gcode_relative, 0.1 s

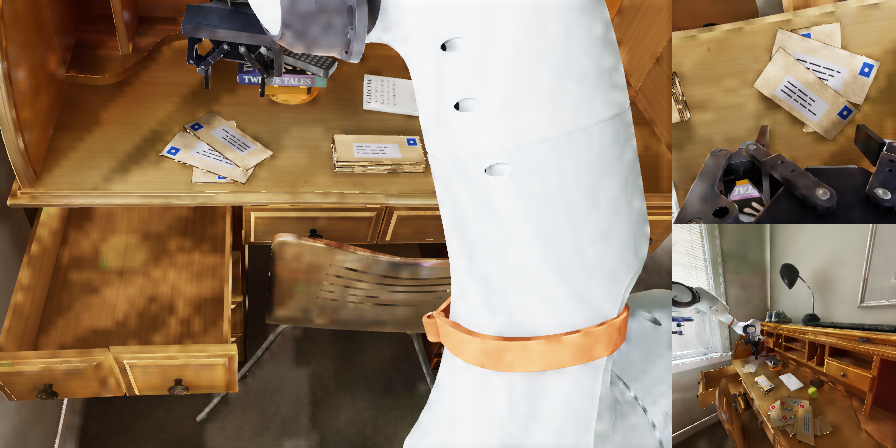R 704 76 109, -3 3 -100, 37 93 2, 87. Camera -70 233 713, 58 -29 -76, -32 -94 11

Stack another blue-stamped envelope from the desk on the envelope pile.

G91 G1 X0.6 Y3.3 Z-0.3 A0.0 B0.0 C0.9 S87.3
